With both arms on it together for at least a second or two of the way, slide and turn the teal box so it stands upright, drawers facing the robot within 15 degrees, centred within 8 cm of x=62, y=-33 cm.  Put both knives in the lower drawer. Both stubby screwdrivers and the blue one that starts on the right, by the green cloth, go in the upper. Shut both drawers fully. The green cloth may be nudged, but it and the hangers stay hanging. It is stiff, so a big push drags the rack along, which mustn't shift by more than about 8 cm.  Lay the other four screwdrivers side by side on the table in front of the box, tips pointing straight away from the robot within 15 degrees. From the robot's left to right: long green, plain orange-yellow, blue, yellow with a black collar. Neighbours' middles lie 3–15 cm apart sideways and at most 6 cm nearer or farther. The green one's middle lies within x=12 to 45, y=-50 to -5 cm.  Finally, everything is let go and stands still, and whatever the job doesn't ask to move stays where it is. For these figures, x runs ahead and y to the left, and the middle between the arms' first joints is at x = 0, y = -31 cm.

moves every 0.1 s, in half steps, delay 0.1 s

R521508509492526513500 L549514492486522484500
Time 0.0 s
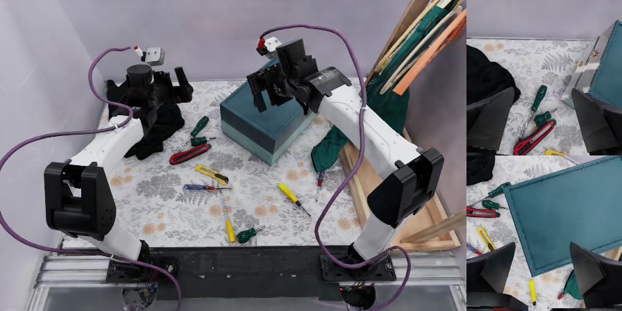C558 R516643390464563569586495550085 L448651408523534591596476485086

R542516515483552526500 L599526486472542468500
R569512531483576542500 L646534496463562455500
R597502549487594553500 L677528506462572447500
R613502559493602558500 L681526517471570446500
R617494561500606561500 L673528520477566447500
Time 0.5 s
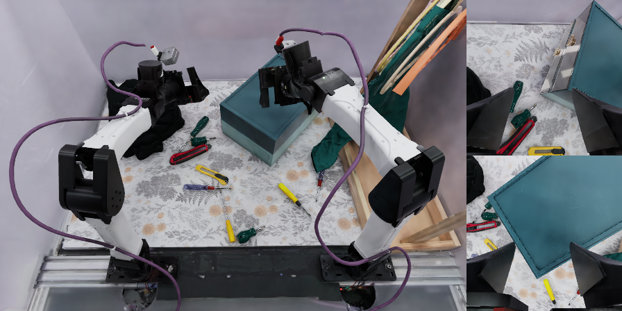C558 R526650393478567571598516515085 L468660411553541574582453467086

R612488555507598555500 L633530513479550459500
R609486546512590550500 L597524510486536468500
R590478540517570540500 L560496504495524479500
R572472537522554531500 L538470501504516484500
R544480532524536521500 L526456503507512489500
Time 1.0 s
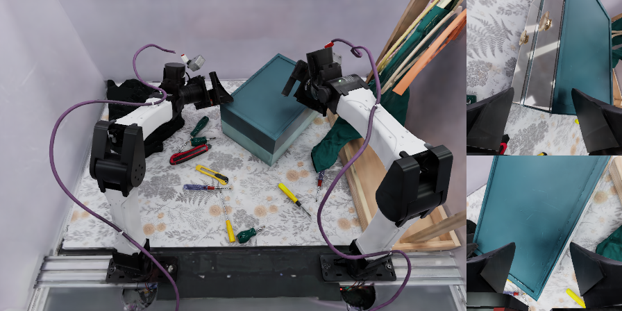C558 R544656399498567575587539468085 L483671413572541557567436462086

R525492525523522513500 L522458503509510491500
R518510520517514506500 L520464503509508493500
R516520518516512504500 L518470500507506493500
R515528512510510501500 L516476500507506495500
R513538506506508501500 L512480500504504497500
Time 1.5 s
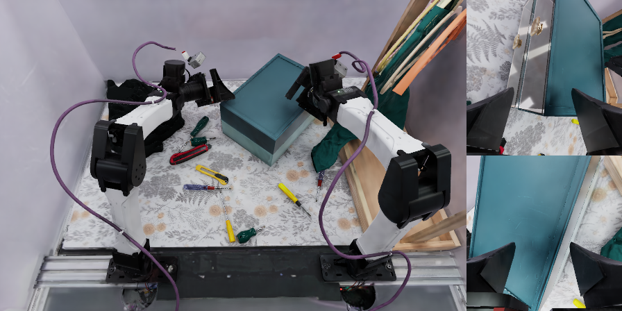C558 R545665400500565576583543463085 L485668413574537556563435459086

R513518508506508499500 L508486501
R513500512508506499500 L502494502
R510484515510506501500
R510482515510506501500 L498504500
R510484513508506499500 L498504500
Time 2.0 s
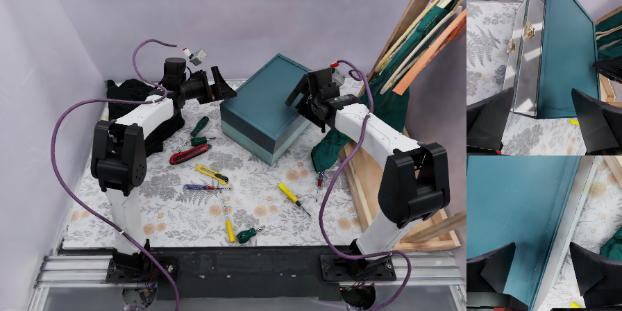C558 R545669399500566575583542463085 L486666413576535555562435457086

R510486513508506499500
R511488511508506499500 L498504500
R511490509506506501500 L498504500
R509494505 L498504500
R508496501 L498504500
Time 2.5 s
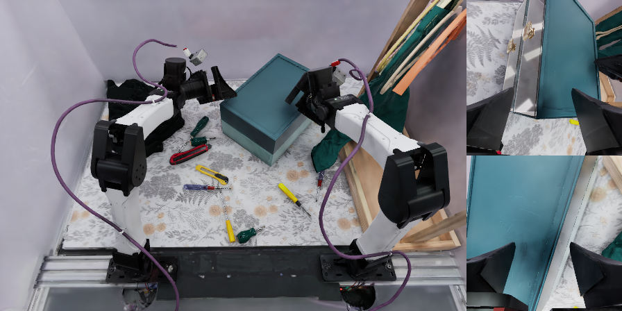C558 R546667401501563577582544463085 L486666413576535555562435457086

R504498499
hold
hold
hold
hold
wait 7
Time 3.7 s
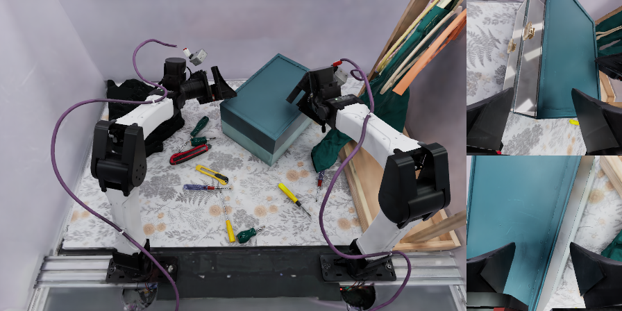C558 R547667401502563578581544462085 L486666413575535555562435457086

hold
hold
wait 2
R482506498498486500500 L507490489502498498500
R466510496496472501500 L517480480506496499500
R456494511501466504500 L526482467502500496500
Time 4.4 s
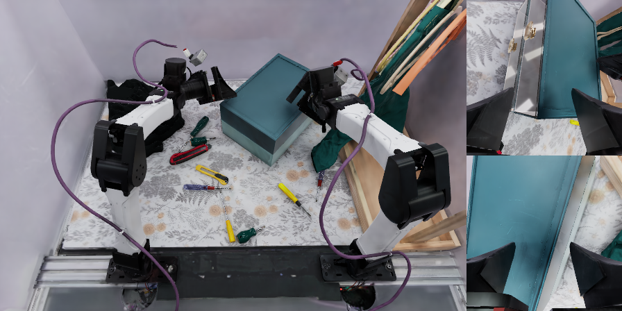C558 R546667401500563577582544463085 L486669412574537555563434459086

R454478526509466505500 L535468460503504494500
R443466533515466510500 L540458455499510492500
R433456538518468514500 L539464449493514489500
R425454537518468516500 L536472436489512491500
R415450537518466520500 L540476420485508492500
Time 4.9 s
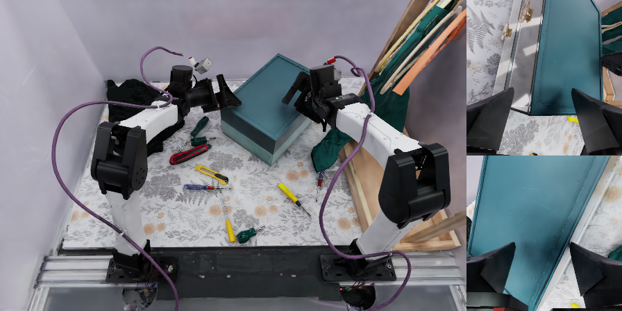C558 R542666401489563577585546474085 L489671408574539554564433461086

R409458537513464524500 L534474404487498494500
R403464534507462525500 L534474395486492496500
R397464535506460529500 L539472384486490496500
R392464537506458531500 L545468381487488494500
R392466537506460533500 L555464382485488494500
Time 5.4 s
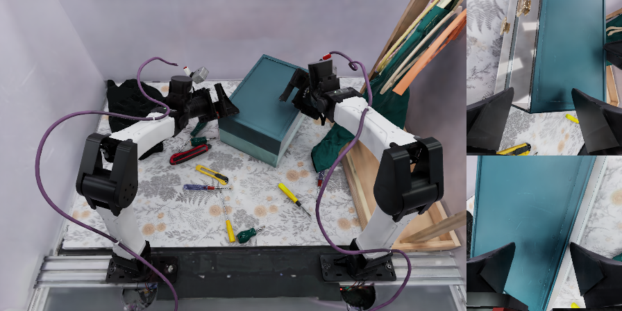C558 R539666404484565574586547478086 L486671396563546563573437473086

R393468535506460533500 L561464383485488492500
R387470530508460535500 L572456394487486488500
R384472524505460537500 L577452403492484487500
R379472519507456537500 L585440416496482481500
R373474516507452539500 L592428429503482476500
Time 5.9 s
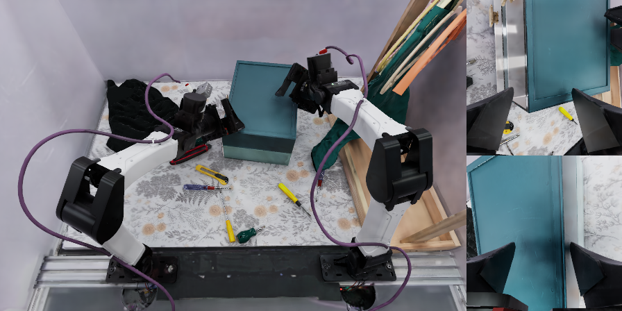C558 R537667410478565573585550481086 L491671380548554569581442490087

R362474505507442539500 L596416440510480467500
R352476491507432539500 L601408450515478462500
R351484479503424539500 L612398456517482458500
R355492467497420538500 L624388461520486456500
R361494464495426536500 L617396469517494458500
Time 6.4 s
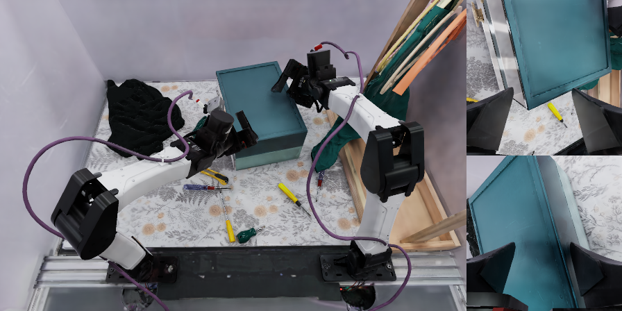C558 R532667416466560572584554494086 L501670368535555575583444502087

R370496461492432531500 L608402477515500460500
R397502471495452520500 L569428497512498471500
R425506484501468510500 L533452510508492483500
R470508496499480504500 L490480513504488497500
R507510511502488500500 L459508509497484508500
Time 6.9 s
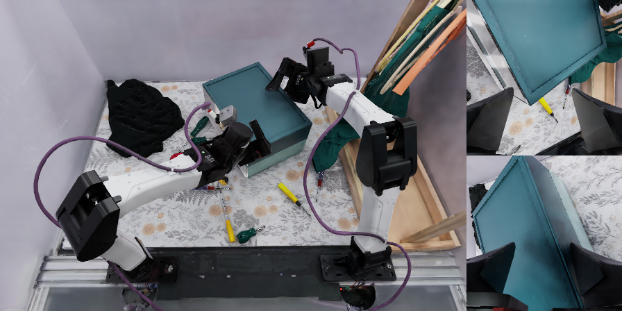C558 R528667417456558569582557505086 L508669362536555575582442504087

R513490528504488502500 L456496484495498509500
R517468542505488505500 L454484462491512511500
R522490529496492499500 L483410492503536494500
R526522505485498492500 L514342534513556477500
R513470477496506483493 L501348603522560471500
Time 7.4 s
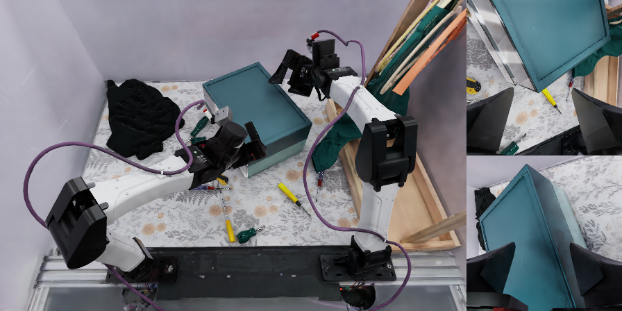C558 R532663421455557569582557506086 L504663360542558570582442499086

R500398470513514477493 L480376645528562471500
R485396426516518466493 L454454655525562481500
R467402381515516460500 L446498654520564486500
R458438339510516455500 L453496647523568481500
R464494324498520451500 L457472646532568474500
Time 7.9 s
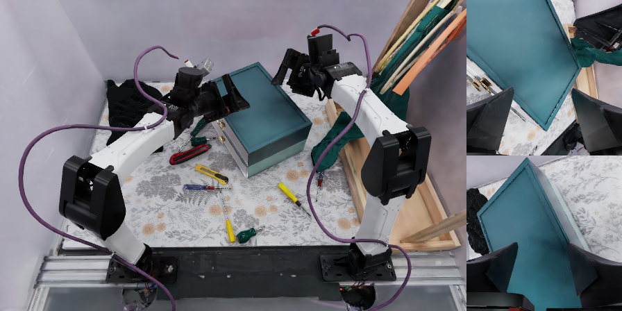C558 R528650404470561574590543501077 L491655394564546561570432478086

R477532332490526448500 L456452656544562469500
R486542339488530448500 L451448663552556468500
R484528345494530451500 L448488657552544474500
R479510348502530456500 L445530646547534480500
R443510366510520469494 L463566584528524489500
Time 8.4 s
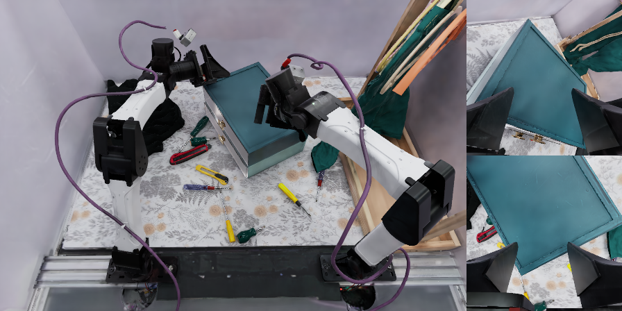C558 R517653371493568573598517494077 L480656429583522552550429450086

R408522385515510480494 L483576536513518494500
R413572420512504487492 L498550498504514499500
R430620449509502489500 L503510492508512499500
R480664483502506484495 L503490494512510500500
R513674508498508482500 L502490496512508500500
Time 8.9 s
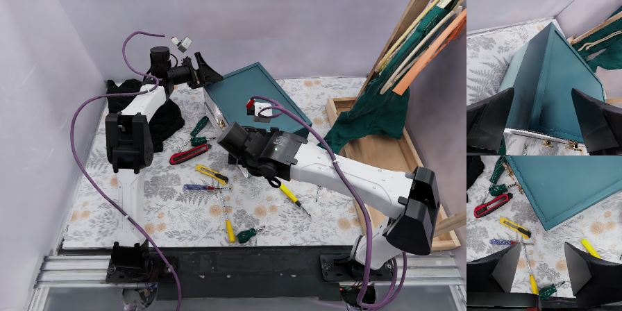C558 R503666350497566575600506498068 L476667434585520548546428448086

R519626523498508486500 L500490498510508499500
R520580535501508490500 L500492498510506499500
R510536535504506497500 L500494498508506499500
R505520527504504497500 L500496500506504499500
R502516514503500494500
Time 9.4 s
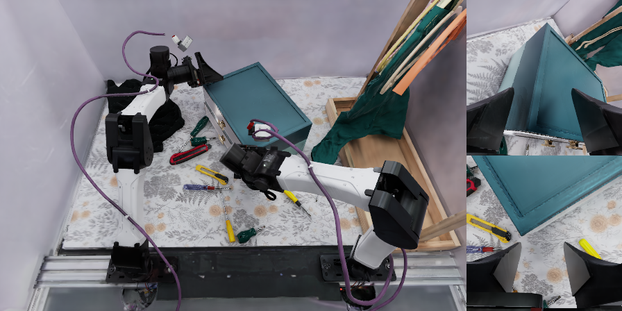C558 R507682353503568573600502493067 L477665433587517546544431443086

R501514510501500492500
R503516508501500492500 L498504502
R505516507501500492500 L498506502
R505514507501500492500 L498506502
R505510507501500492500 L498506502
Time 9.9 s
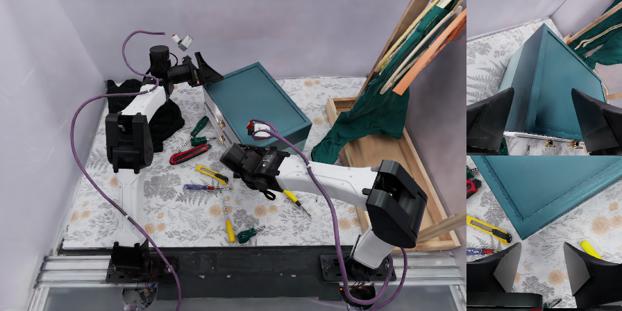C558 R506683353504568573600501494067 L477665433587517546543431442086

R505506505
R503502504
R502498502
R500496502
R498496500
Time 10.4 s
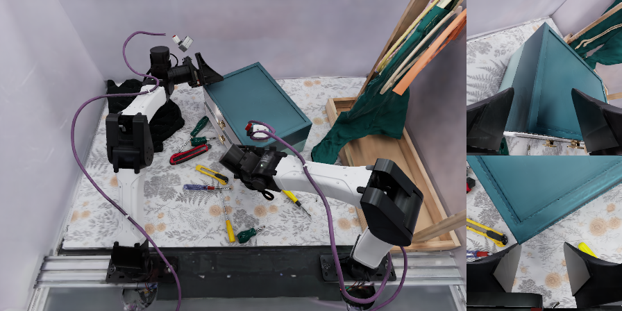C558 R507684354506567574600498494067 L477666433587517546543431442086

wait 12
R487492527501498504500 L500500486498510500500
R473486555503496508500 L500504470498522500500
R478488564503498506500 L505504458496526499500
R484498560 L508504455498528500500
R494500544502498502500 L512506451494524497500
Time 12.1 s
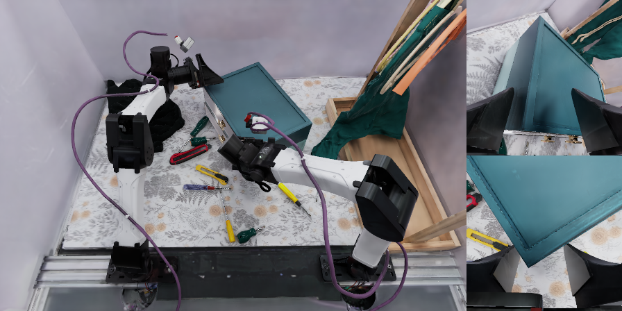C558 R506681362507565575600500491067 L478666430590517539540431440086

R497496538506500501500 L517504448491524495500
R492484547512502504500 L530502439485526492500
R492474560520504505500 L537504434481526492500
R504466565521500509500 L543488431483522492500
R517456571525498513500 L550470428485518492500
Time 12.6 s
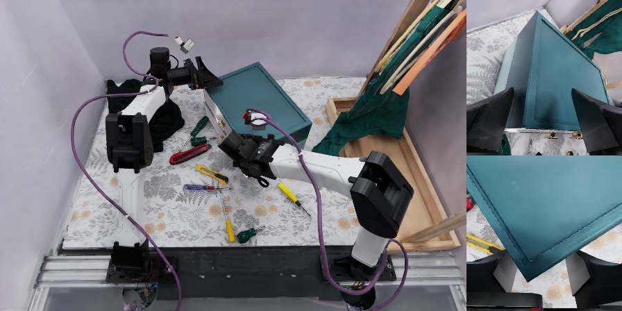C558 R507682363508566575600495493067 L478667430591516538539433436086

R523456573524492517500 L553472432482506496500
R525456574523488523500 L556478439478498497500
R531452576525484523500 L562480437474494497500
R532450581527482526500 L569484436472492496500
R530446584529480524500 L569488436470490496500
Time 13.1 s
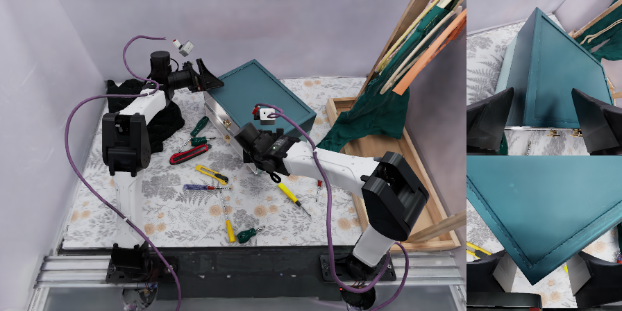C558 R516682368503567574600495501068 L477668429584520550549435443086

R527442588529478524500 L569492434470488496500
R521438591531476524500 L569494434470488496500
R512434594533472524500 L567496434470488496500
R504432597535470525500 L567498434470486496500
R496432598535468525500 L565500434470486496500
